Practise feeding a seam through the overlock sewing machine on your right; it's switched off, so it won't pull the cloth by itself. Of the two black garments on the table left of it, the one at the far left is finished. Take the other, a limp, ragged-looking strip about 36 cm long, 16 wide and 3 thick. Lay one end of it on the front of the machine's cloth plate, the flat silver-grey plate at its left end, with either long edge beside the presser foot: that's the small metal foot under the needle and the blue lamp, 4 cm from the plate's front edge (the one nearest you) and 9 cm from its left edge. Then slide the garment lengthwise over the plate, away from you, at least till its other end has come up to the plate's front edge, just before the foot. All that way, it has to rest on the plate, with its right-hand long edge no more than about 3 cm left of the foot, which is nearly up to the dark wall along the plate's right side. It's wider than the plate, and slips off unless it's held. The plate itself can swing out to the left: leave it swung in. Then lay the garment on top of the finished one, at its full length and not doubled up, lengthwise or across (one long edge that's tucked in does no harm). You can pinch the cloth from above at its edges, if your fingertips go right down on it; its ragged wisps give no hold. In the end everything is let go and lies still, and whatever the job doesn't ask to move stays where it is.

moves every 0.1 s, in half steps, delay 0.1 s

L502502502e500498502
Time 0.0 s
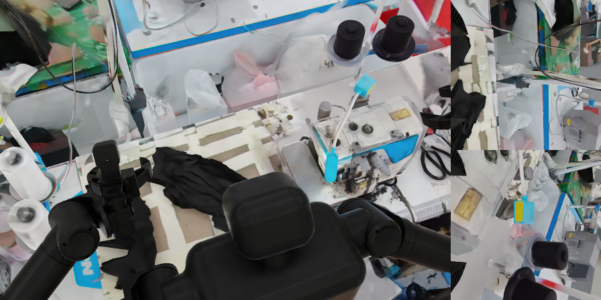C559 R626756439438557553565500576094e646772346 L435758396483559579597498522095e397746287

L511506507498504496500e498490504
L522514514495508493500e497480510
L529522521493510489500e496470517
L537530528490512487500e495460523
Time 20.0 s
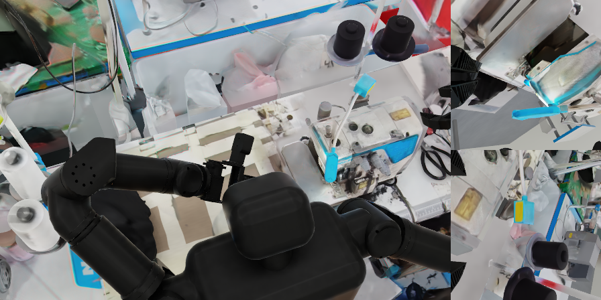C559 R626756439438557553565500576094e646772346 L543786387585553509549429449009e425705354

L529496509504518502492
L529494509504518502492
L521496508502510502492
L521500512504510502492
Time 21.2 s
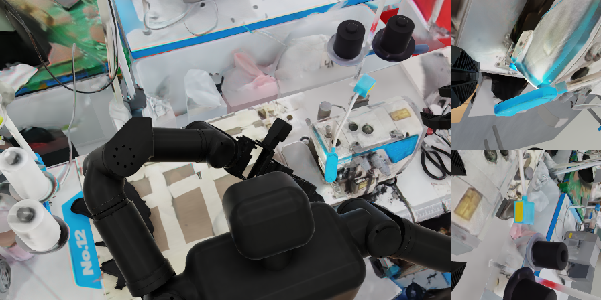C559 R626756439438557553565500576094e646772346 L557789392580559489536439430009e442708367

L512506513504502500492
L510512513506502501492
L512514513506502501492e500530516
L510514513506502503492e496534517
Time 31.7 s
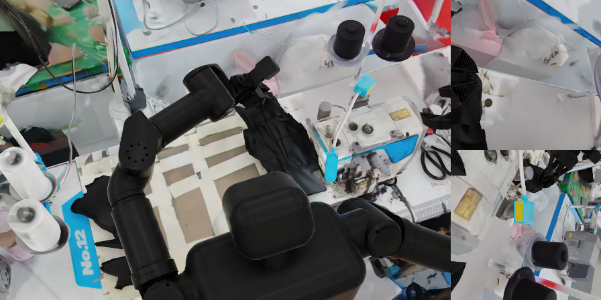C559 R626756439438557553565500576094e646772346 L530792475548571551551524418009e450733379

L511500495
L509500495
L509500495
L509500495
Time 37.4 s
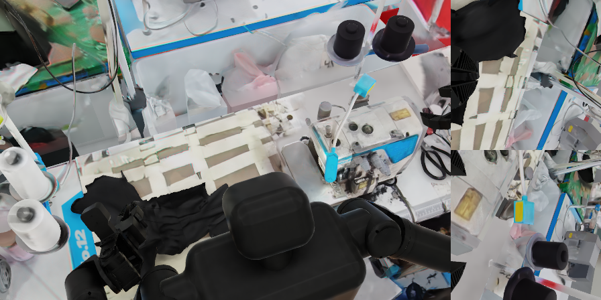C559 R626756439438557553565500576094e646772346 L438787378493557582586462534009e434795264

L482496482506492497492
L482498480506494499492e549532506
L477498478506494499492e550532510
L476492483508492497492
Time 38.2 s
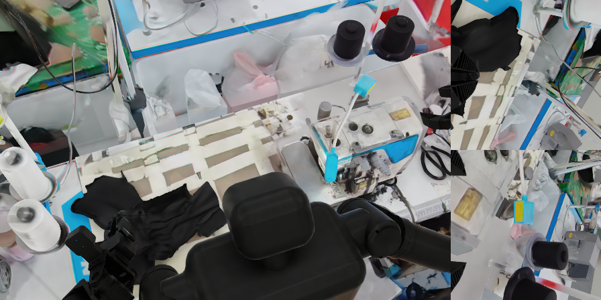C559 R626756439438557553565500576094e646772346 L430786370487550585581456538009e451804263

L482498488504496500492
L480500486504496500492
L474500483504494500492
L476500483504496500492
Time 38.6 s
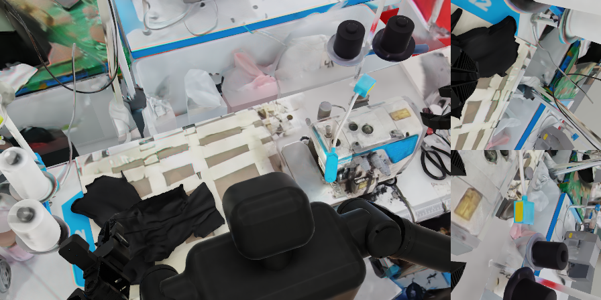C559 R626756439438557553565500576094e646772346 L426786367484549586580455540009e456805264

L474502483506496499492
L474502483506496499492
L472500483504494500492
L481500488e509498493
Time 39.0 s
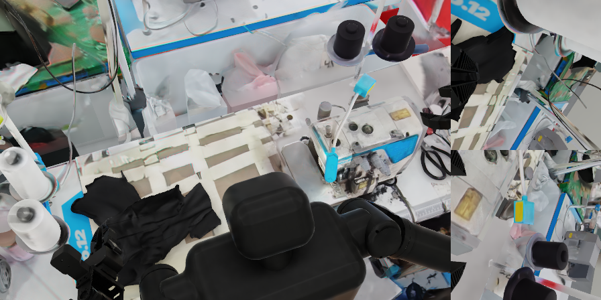C559 R626756439438557553565500576094e646772346 L422786363482546587578453541009e459807266

L481504490502498502492
L477510489
L473510489502496500492
L473510489e510500499
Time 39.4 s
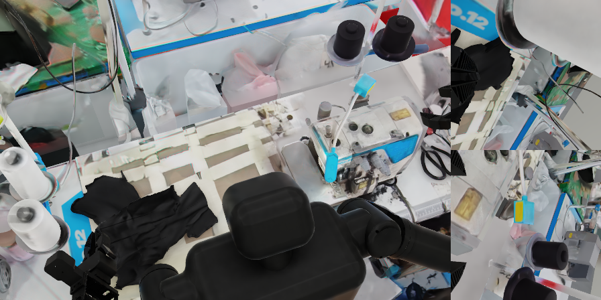C559 R626756439438557553565500576094e646772346 L418788361481546587578454542009e460808266

L475510489e509498495
L474512485500496500492
L474512487
L479508490
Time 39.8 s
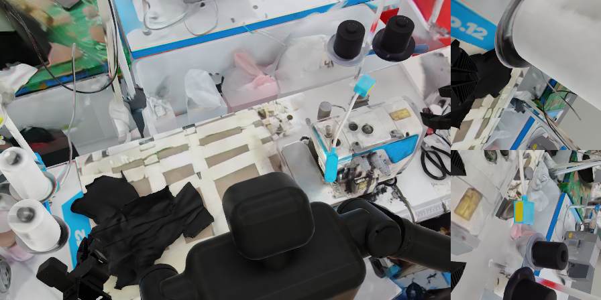C559 R626756439438557553565500576094e646772346 L413790358479545587577453543009e461808266

L479510494e508500499
L477514497502498502492e510500499
L477518493
L479518494
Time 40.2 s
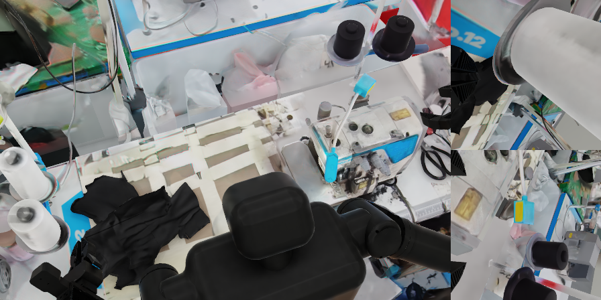C559 R626756439438557553565500576094e646772346 L409793357478545587577453543009e462808267

L475516497
L475516497e505498495
L477516495
L483514494
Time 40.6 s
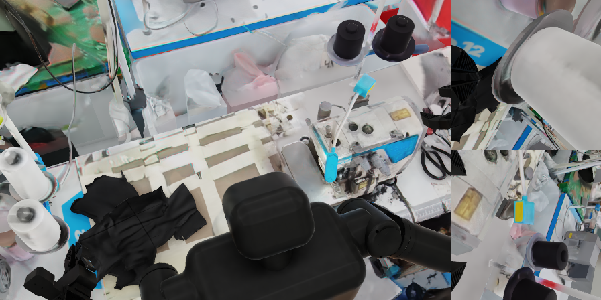C559 R626756439438557553565500576094e646772346 L404797356478544587577453543009e462810269

L484516498
L482520500498498502492
L482520502e507498495
L484518502e509494491
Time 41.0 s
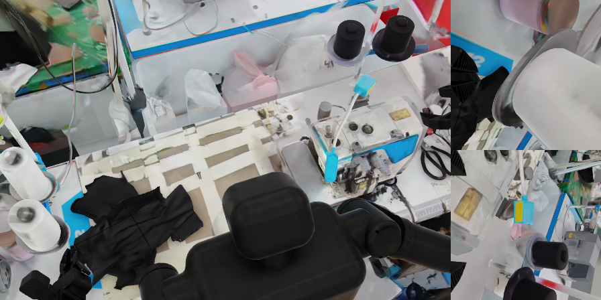C559 R626756439438557553565500576094e646772346 L400801355477545586577454545009e463810270

L484522500
L484522502
L484520502498502502492e508478463
L490512503e506468451
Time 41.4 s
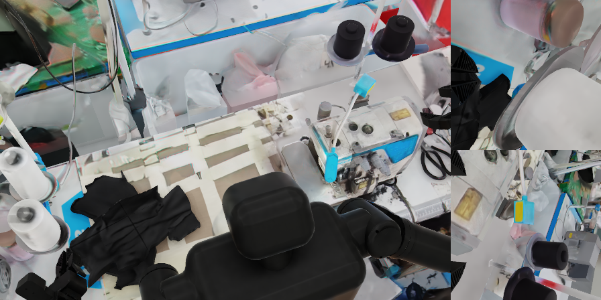C559 R626756439438557553565500576094e646772346 L396805355476545586577455545009e465809268

L494522499
L490524499
L488524501e502470462
L490522501498500498492e499462454
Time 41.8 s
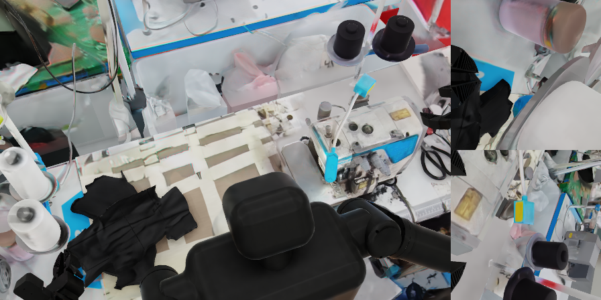C559 R626756439438557553565500576094e646772346 L393809355476545586578456545009e466805262

L492526497
L492522499
L492516501
L494514501498502502492e495478476
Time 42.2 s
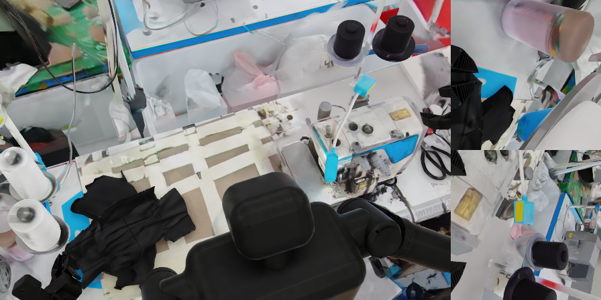C559 R626756439438557553565500576094e646772346 L391813355477546585577456545009e466800256

L494510501e493472473
L498514498
L498514500
L496512500
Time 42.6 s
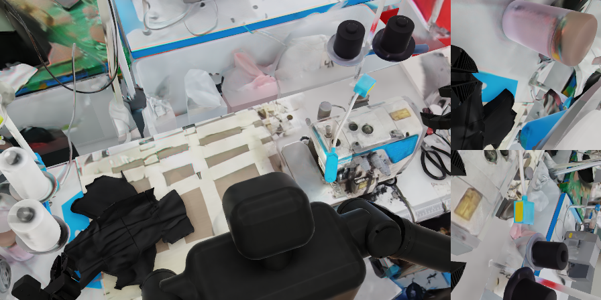C559 R626756439438557553565500576094e646772346 L390815355476547585578457545009e465797253

L496510500e492480483
L496510500e490476479
L498514498
L496512498
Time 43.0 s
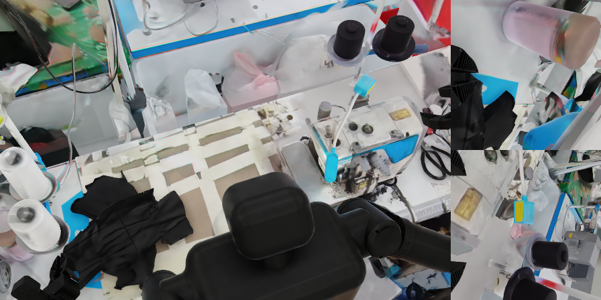C559 R626756439438557553565500576094e646772346 L389817355476547585578457545009e464795251

L496510500498500500492
L496508500e486482485
L496508500e486476482
L496512498
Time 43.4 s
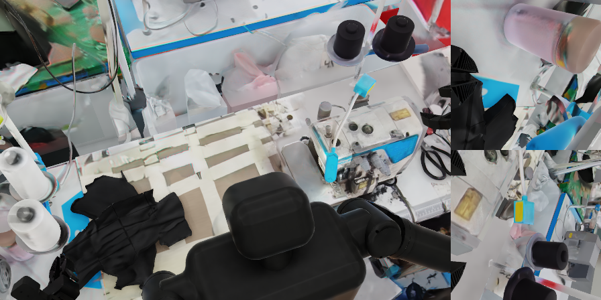C559 R626756439438557553565500576094e646772346 L388818355476547585578458545009e463793249

L496512498
L496508500
L500504500e491488491
L500502502e491488491
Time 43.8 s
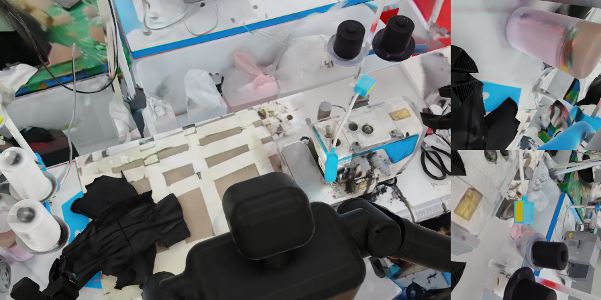C559 R626756439438557553565500576094e646772346 L388820355476547585578458546009e463791248

hold
hold
hold
hold
L500500500500502500540
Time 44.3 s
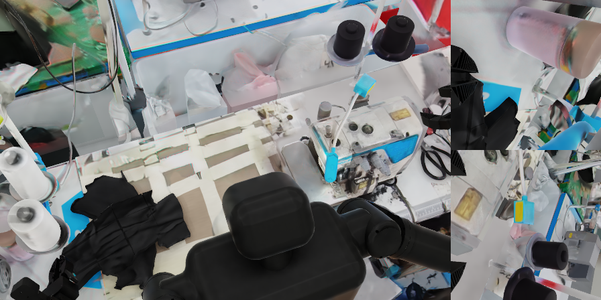C559 R626756439438557553565500576094e646772346 L388820355476547585578458546009e462790247

L500500500500500500540
L499494494498500500538
L501486490500500500520e496476482
L504476479500500500508e501464474
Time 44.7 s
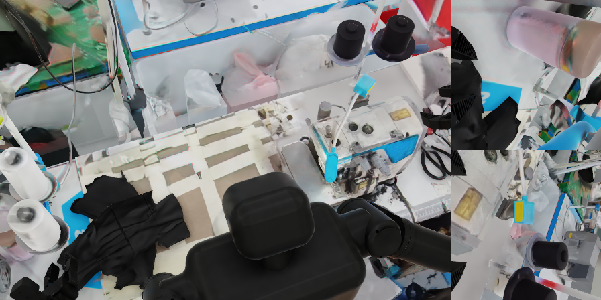C559 R626756439438557553565500576094e646772346 L388819354477548585578457545046e462789246

L506470469
L511460452
L517454440
L519458435e546436464
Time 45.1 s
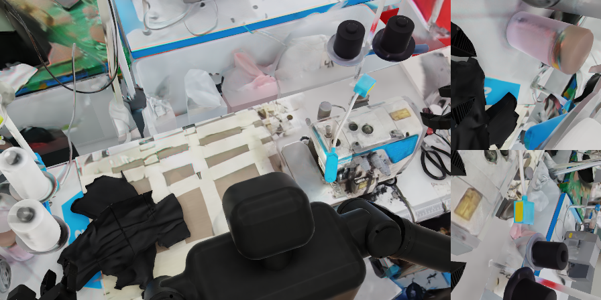C559 R626756439438557553565500576094e646772346 L390812347477547585578457545051e465782241

L519462439e547432468
L512480460
L504490481
L505492491
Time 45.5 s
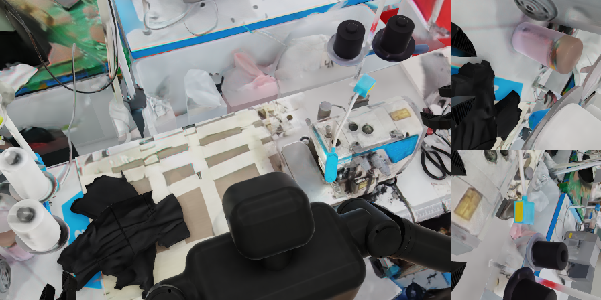C559 R626756439438557553565500576094e646772346 L393807338477548585578457546051e472772237

L505492491e507472491
L503494492e505468489
L505498491
L504496498
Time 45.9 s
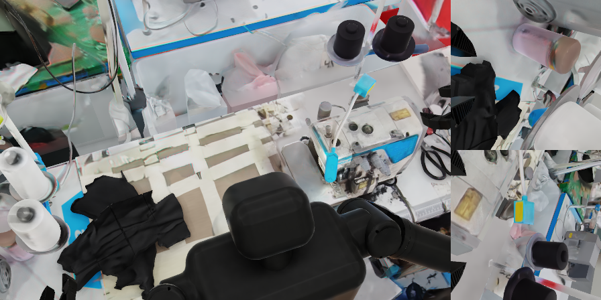C559 R626756439438557553565500576094e646772346 L393806336476548585578458546051e474768235

hold
hold
hold
hold
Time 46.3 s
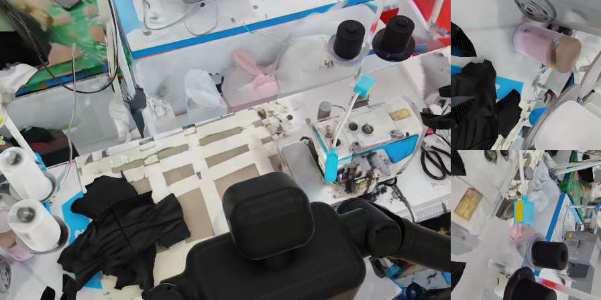C559 R626756439438557553565500576094e646772346 L393805336477548585578457546051e474767235

hold
hold
hold
hold
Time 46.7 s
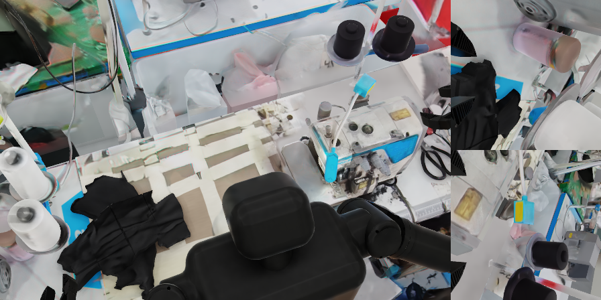C559 R626756439438557553565500576094e646772346 L394805336477548585578457546051e474767235

hold
hold
hold
hold
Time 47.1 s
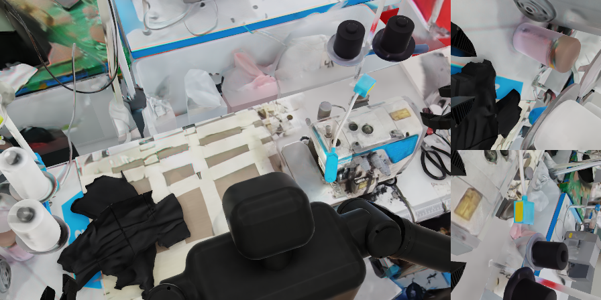C559 R626756439438557553565500576094e646772346 L394805336477548585578457546051e474767235

hold
hold
hold
hold
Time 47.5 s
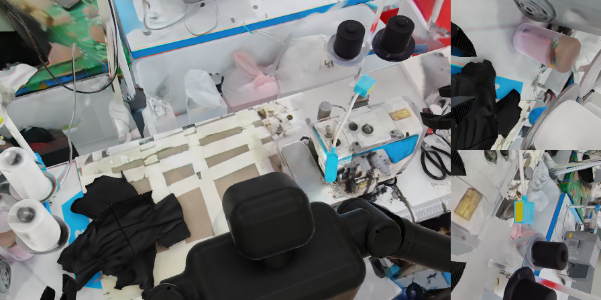C559 R626756439438557553565500576094e646772346 L393805336477548585578457546051e474767235

done
